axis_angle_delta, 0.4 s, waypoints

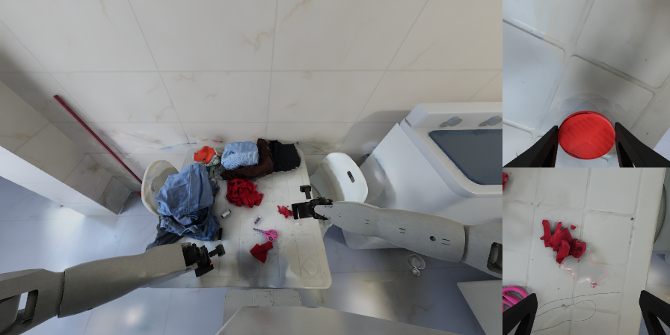R 482 -177 153, 37 6 -93, 14 -99 -1, 89. L 273 275 31, 2 -7 -100, -90 -44 2, 49. Base. Camera 161 61 930, 59 1 -81, 0 -100 -1

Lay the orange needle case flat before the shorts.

right position: 0.0 0.0 0.0; rotation: 0.97 0.24 0.06 0.1; gripper: 9.0
left position: -0.2 -0.1 -1.1; rotation: 0.44 0.40 -0.80 0.2; gripper: 4.4
base: 0.0 0.0 0.0
